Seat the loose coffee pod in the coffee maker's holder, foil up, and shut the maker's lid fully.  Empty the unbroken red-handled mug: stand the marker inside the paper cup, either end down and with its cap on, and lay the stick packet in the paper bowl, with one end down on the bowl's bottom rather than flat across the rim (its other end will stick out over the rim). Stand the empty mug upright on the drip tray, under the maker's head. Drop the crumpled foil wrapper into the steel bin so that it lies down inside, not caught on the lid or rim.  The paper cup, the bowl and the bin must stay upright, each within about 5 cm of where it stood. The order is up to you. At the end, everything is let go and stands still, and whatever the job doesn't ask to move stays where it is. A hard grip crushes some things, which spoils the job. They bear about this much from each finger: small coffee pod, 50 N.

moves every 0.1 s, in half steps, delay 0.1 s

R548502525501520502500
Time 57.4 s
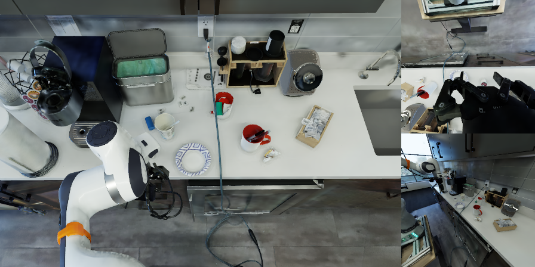C564 R458710308513599500401513508088e481621194

R594504549505542503500
R637504572507560505500
R660506584507568505500
R664506589505570503500
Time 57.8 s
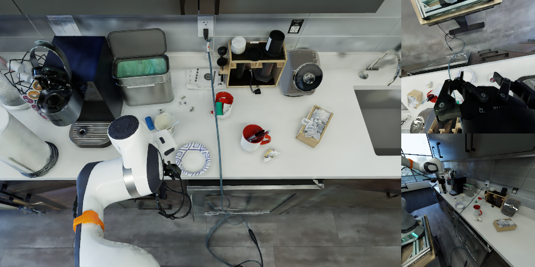C564 R471711314511599500404510527088e481620197

R661506591505570503500
R657504593504570502500
R658504594504570502500
R660504596504568502460
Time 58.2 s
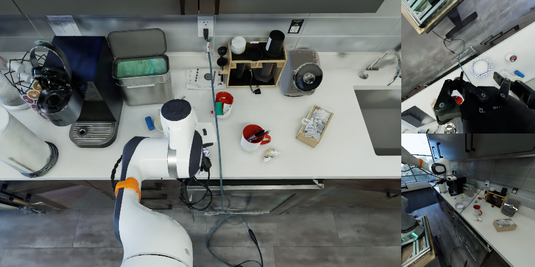C564 R495712325507600500420506560088e483619208

R662506596504566502460
R665506596503562503460
R668506599501560502465
R669506601500558503474
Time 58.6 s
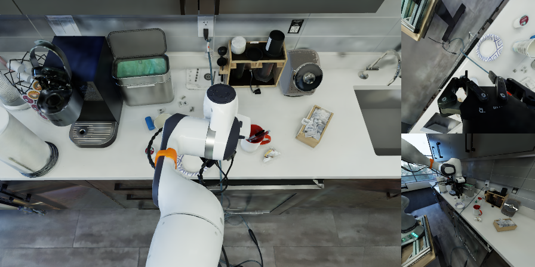C564 R519712338505600501444502583061e489620223

R672508601498556504483
R671508599498556504493
R668508596497556505500
R647506587495552507500
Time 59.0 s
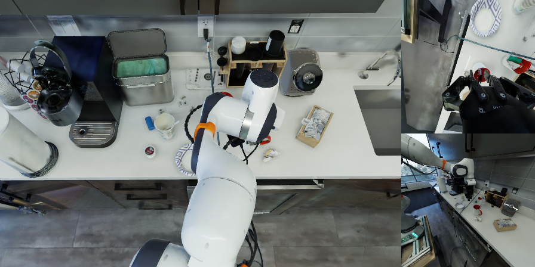C564 R544713351504600502470500595039e498624239

R628504580496546508500
R591502564498534510500
R565500549498526507500
R534496531498516507500
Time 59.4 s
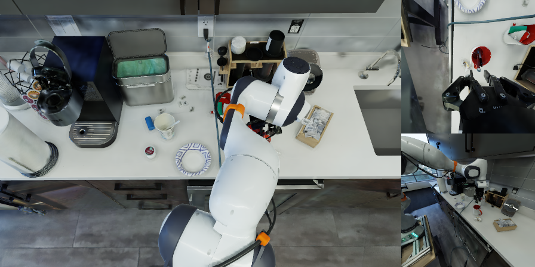C564 R563715361502600500491500600039e507633253

R514494517500510506500
R502492509500506506500
R498492501498504504500
R499494498498504504500
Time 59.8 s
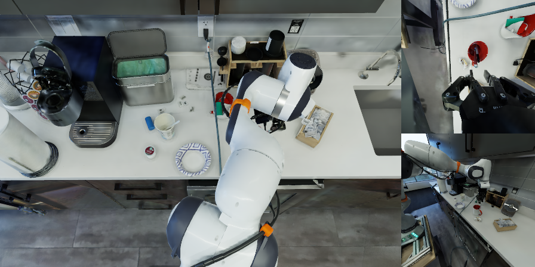C564 R566715364502600501495500600039e510636257

R497496497498504504500
hold
hold
hold
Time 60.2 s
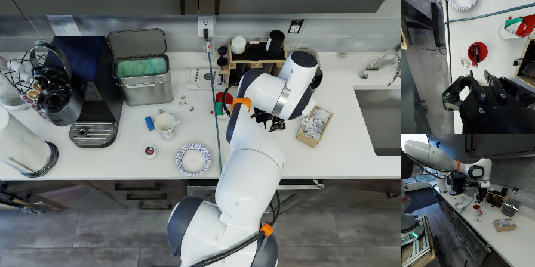C564 R566714364501600500496500600039e510636257

hold
hold
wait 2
R505534506
R510568512500496500500
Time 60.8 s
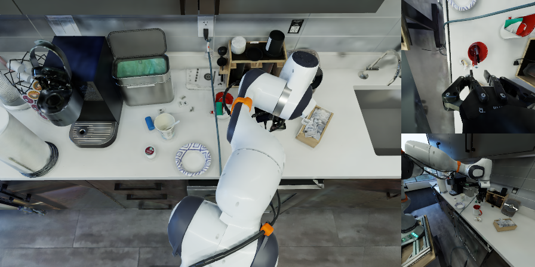C564 R566715364500600500497500600039e510637258

R512592514
R513604515
R509590511
R507570505504494499500
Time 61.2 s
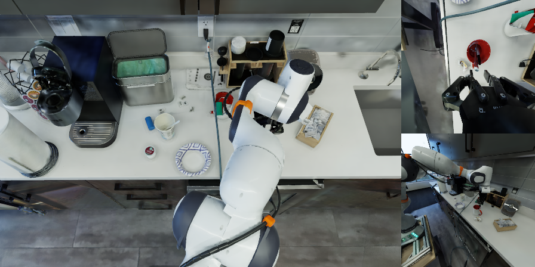C564 R568727366499600498497502600039e512640261

R503542500504494499500
R500524497504494499500
R499512498504494499500
R499506498504494499500
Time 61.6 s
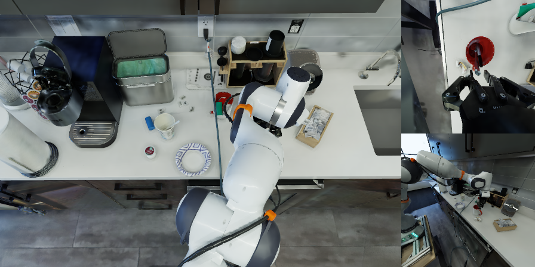C564 R568734366499600498497502600039e513642263

R499504498504494499500
R499504498504494499500
R499504498504496499500
R499504498504496499500
R497504497
R496500495
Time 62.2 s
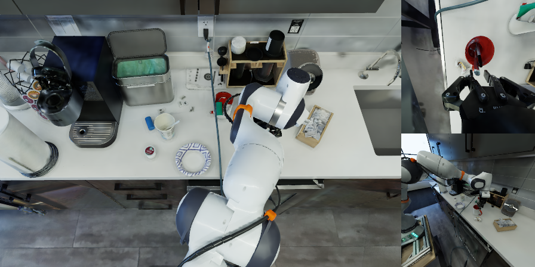C564 R569735367499600499496501600039e513642263

R495496494
R495494494
R496494495
R497496497
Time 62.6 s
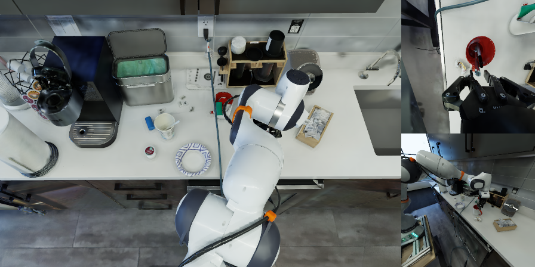C564 R568735366500600500495500600039e513642263

hold
hold
hold
hold
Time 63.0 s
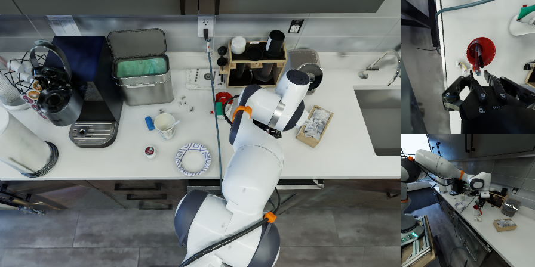C564 R568734366500600500495500600039e513641262

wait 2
R500502503500500500461
R500502503500500500461
R500502503500500500464
R500502503500500500473
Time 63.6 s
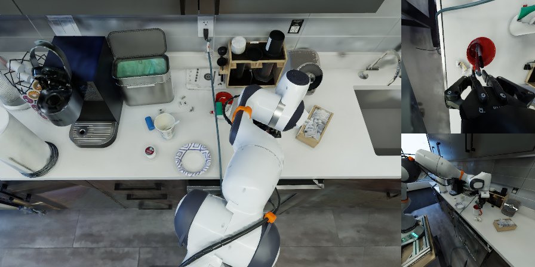C564 R568734366500600500495500600022e513641262

R500502503500500500482
R500502503500500500483
R500502503500500500483
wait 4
R501472502
R501442502
R501392502
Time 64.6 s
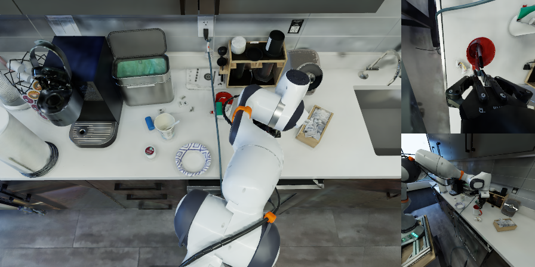C564 R568734366500600500495500600018e512641262

R499350496
R498316491
R497302490
R494338487
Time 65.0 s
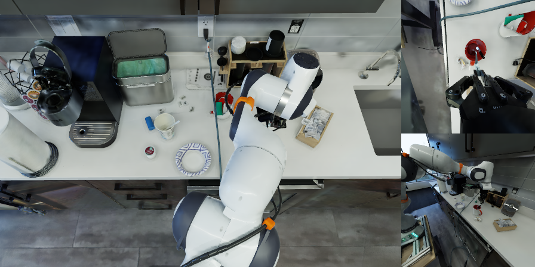C564 R568714367500600501495499600018e512639260

R491378486
R487434485497504505490
R480470483499506511490
R451514463502514527490
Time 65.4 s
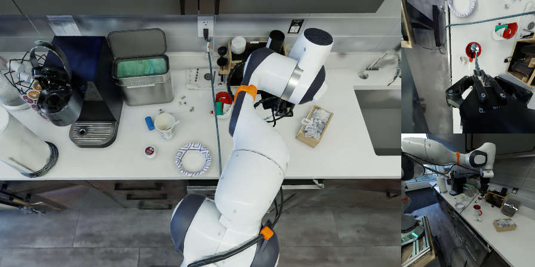C564 R567696366499600502494498600018e511638259

R422544442506522542490
R393572417507528552490
R378586402511532556490
R366592391507532552490
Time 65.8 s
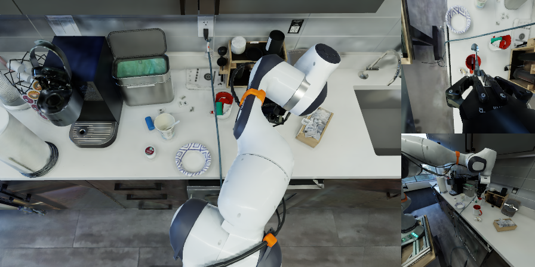C564 R556704363478597507504494600018e510635254

R358594385503532544490
R354594383500530537490
R352594384499528533490
R367580392498526528490
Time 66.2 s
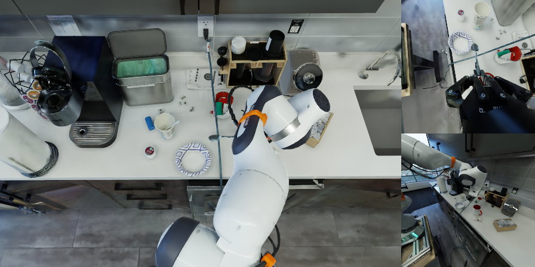C564 R537720351456589514520495598018e506627244

R386568403498522523490
R417544424499516514490
R441526443501512510490
R465506464501508504490
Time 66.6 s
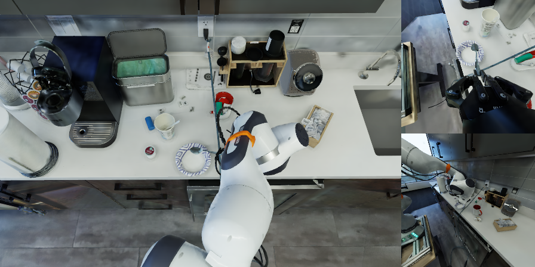C564 R521732340446583517531501595018e501624236

R482494479
R490488488
R492486491
R494488492
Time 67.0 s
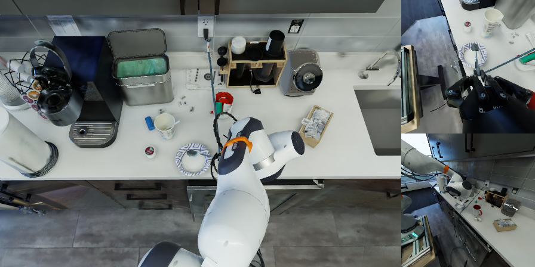C564 R518733337446582518533501594018e499623234

R494488492
R495490494
R496494495
R497496497
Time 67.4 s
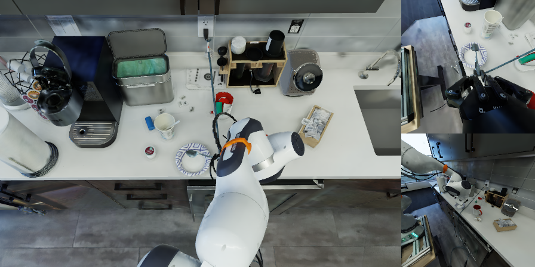C564 R518732336446582519533500594018e498622233

hold
hold
hold
hold
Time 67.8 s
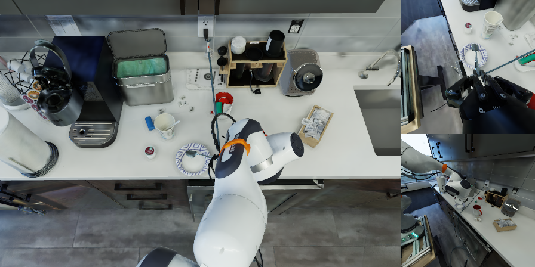C564 R517732336446582519533500594018e498622232

hold
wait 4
R494540505
R488576508
R485598507
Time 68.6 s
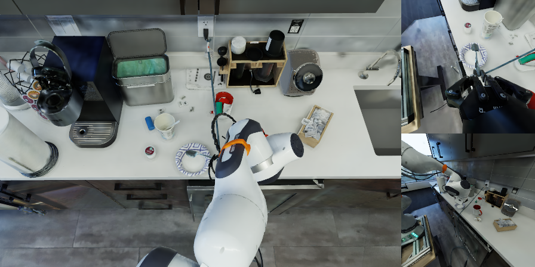C564 R517733336446582519534500594018e498622233

R485602507
R490582506
R495558507
R498534507
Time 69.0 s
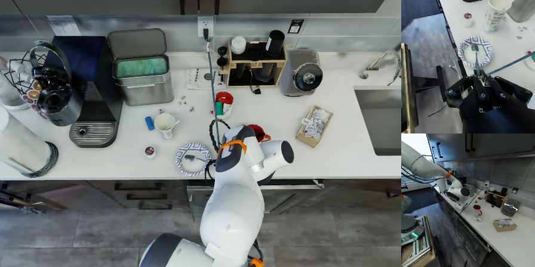C564 R515747336446582519535502594018e501624239

R500518506
R500508506
R498504504
R497504505503496500517
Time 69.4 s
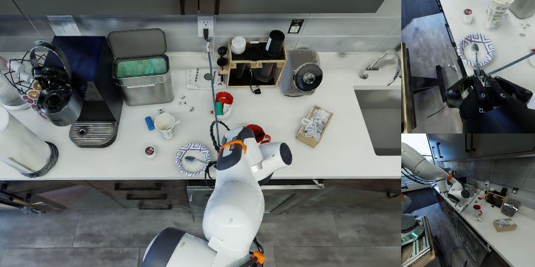C564 R515750337446582519535502594018e502625241

R497504505503496500517
R498504504503496500517
R498504504503496500509
R498504504
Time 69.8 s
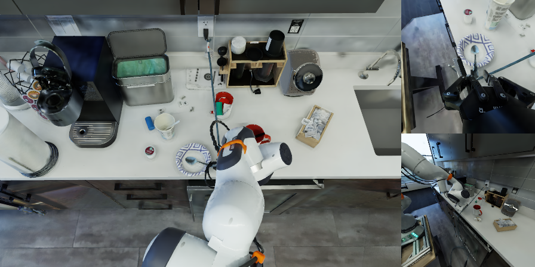C564 R515750337446582519534501594034e502625241

R500504503
R503502503
R504500502
R506498500
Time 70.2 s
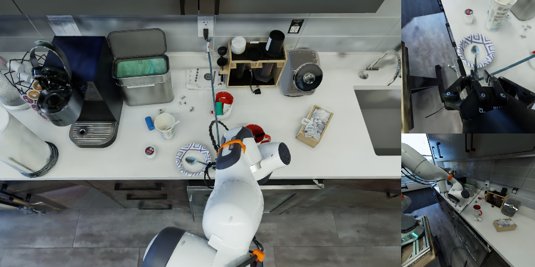C564 R514751337446582519533500594035e502625241

R504498502
hold
hold
hold
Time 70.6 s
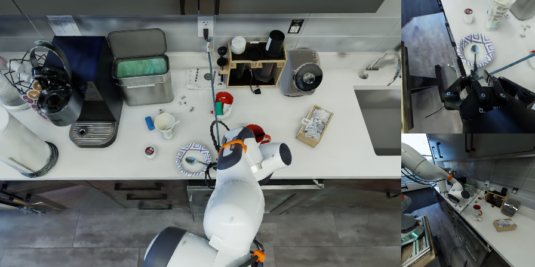C564 R515751337446582519533500594035e502625241

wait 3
R513462497
R529422494
R556404508500490487500
R581400518500482472500
R600414541498472457492
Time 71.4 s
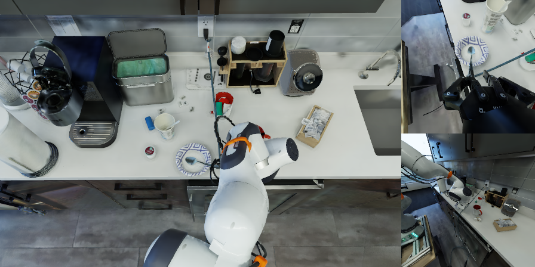C564 R520743340447583520531497595035e502625240

R610432562496466451492
R609452573491458450494
R603470581489454449500
R602480589486452449500
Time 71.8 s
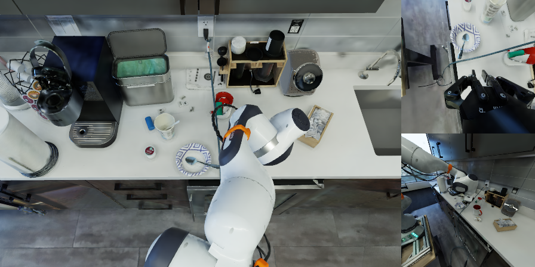C564 R536731348466593514511490599026e503626242

R604482595486450449500
R597482590487454453500
R591482583489458459500
R573486561491468468500
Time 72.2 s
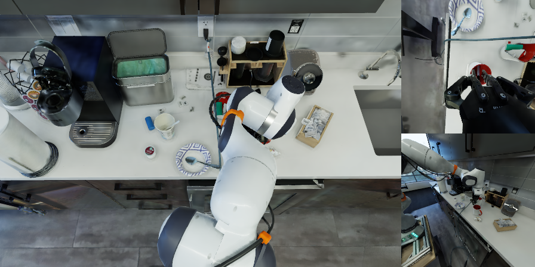C564 R550727361487599505486494599026e507632252

R556488544492476475500
R538492523493484482500
R522492510492490488500
R514494501494494490500
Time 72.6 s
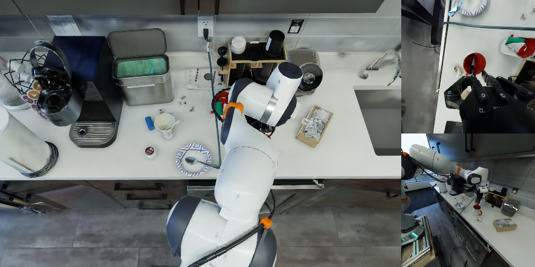C564 R557726368496600503475496597026e510637259

R510494497494494490500
R508494494492496491500
R508494494494496492500
R505496496495498494500
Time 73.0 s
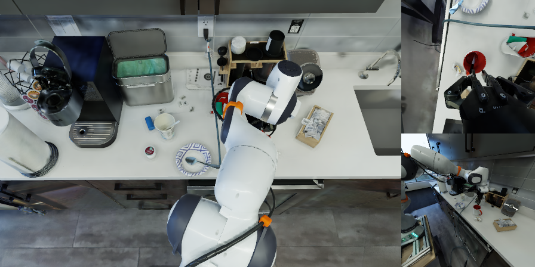C564 R558726368498600501474498596026e510638260

R504498499
hold
hold
hold
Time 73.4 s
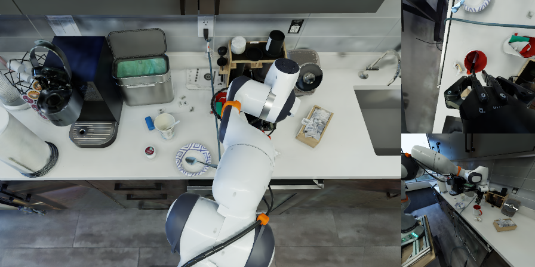C564 R558726368500600500472500596026e509638260

hold
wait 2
R497514497500518500500
R498530494500536500500
R499546493500550500500
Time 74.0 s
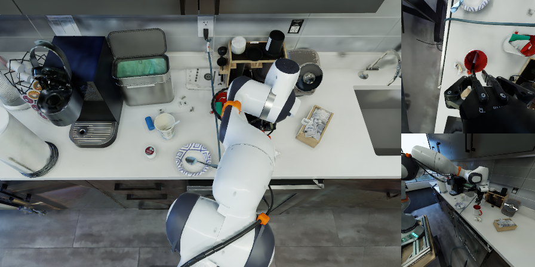C564 R558726368500600499477501597026e509638261

R496556493502556499500
R496560495504544499500
R495560497506530500500
R495560497506518500500
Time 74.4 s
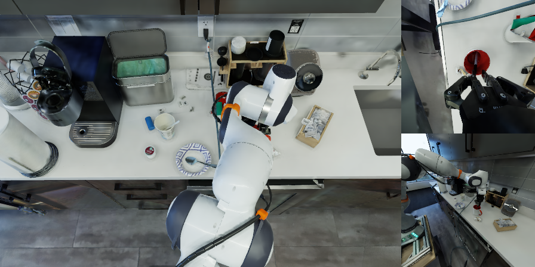C564 R559734367501600497500503600026e509640262

R495558497506510500500
R493552498506506500500
R492548499505504503500
R492534499505504503500
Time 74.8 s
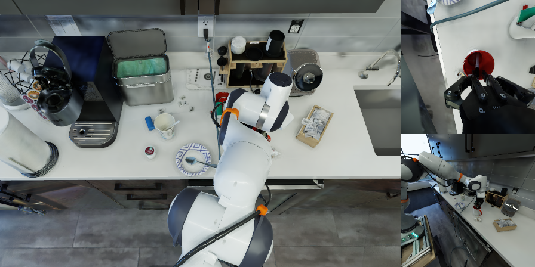C564 R559742367501600497505503600026e509641264

R492526499507504502500
R493514501507504502500
R492508499507502502500
R492504499505502503500
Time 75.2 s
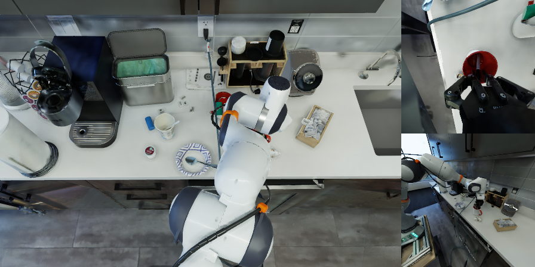C564 R559745367501600497505503600026e510642265

R492504499505502503500
R492504499505502503500
R492504499505502503500
R492504499505502503500
R493500498
R493496495
